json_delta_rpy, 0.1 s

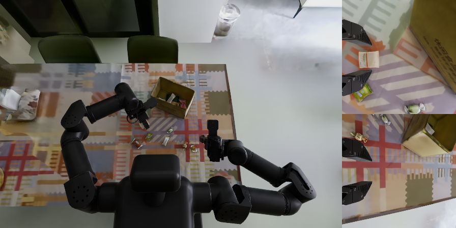R 288 -273 141, 42 -6 -90, -2 -100 5, 48. L 417 101 27, 1 0 -100, -86 -51 -1, 58. Camera 30 -44 1237, 34 -2 -94, -2 -100 1

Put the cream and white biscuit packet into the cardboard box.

{"right": {"grip": 0.46}, "left": {"position": {"x": -0.8, "y": -2.6, "z": -4.0}, "rotation": {"roll": -0.3, "pitch": 0.1, "yaw": 0.1}, "grip": 0.50}}
